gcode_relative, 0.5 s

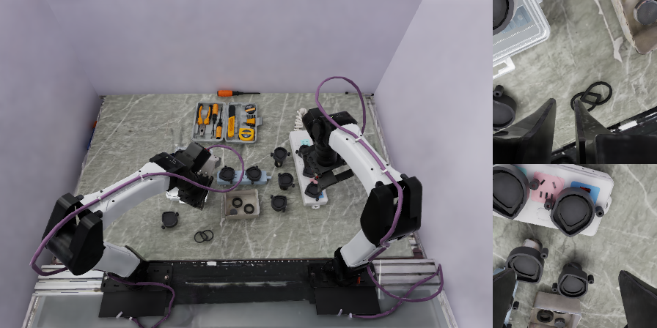R 268 -235 140, 7 -24 -97, -95 -31 2, 88. L 201 125 89, 18 -24 -95, -45 -88 13, 16. Camera -185 -1 953, 52 -2 -85, -2 -100 1

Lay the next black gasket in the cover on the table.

T1 G91 G1 X0.0 Y0.0 Z0.0 A0.0 B0.0 C0.0 S88.0
T2 G91 G1 X-36.8 Y-24.2 Z-19.3 A3.5 B0.5 C11.6 S16.0
